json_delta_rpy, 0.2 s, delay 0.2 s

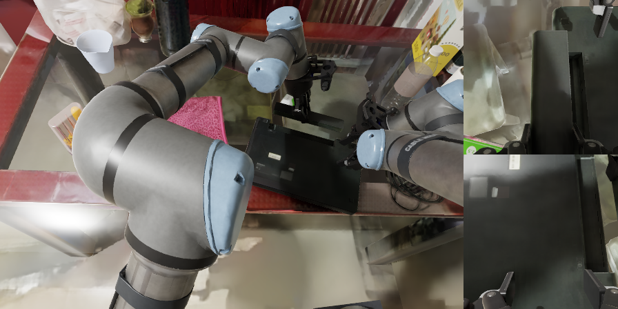R 447 -376 74, 16 39 -91, 92 -39 0, 69. L 583 -304 79, -17 -38 -91, -92 39 0, 41. Camera 67 14 762, 50 -10 -86, -11 -99 6

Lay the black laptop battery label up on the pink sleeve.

{"right": {"position": {"x": -0.4, "y": 0.0, "z": -1.3}, "grip": 0.80}, "left": {"position": {"x": 0.1, "y": -0.5, "z": -0.1}, "grip": 0.00}}
